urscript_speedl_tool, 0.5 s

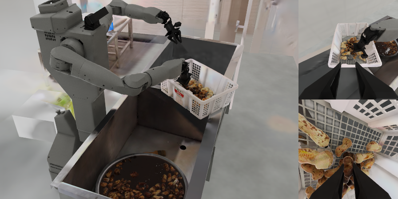R 259 1098 1783, 19 93 30, 58 -36 73, 20. L 208 836 1947, 48 61 -63, -80 1 -60, 39. Camera 1149, 0 56 83, 100 0 0

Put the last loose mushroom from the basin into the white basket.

speedl(in_tool([-0.001, 0.005, -0.001, 0.00, 0.00, 0.01]), a=5) # right
rq_move(157) # right
speedl(in_tool([0.000, 0.000, 0.000, 0.00, 0.00, 0.00]), a=5) # left
rq_move(141) # left
